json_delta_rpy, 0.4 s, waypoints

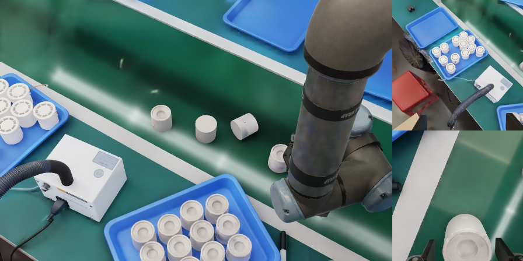R 328 -366 36, 0 0 -100, 89 -45 0, 72. L 371 301 627, 47 3 -88, 1 -100 -3, 87. Camera -74 65 1057, 54 -18 -82, -32 -95 0

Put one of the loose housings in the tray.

{"right": {"position": {"x": -0.3, "y": 0.1, "z": -2.7}, "rotation": {"roll": 0.0, "pitch": 0.1, "yaw": 0.0}, "grip": 0.39}}
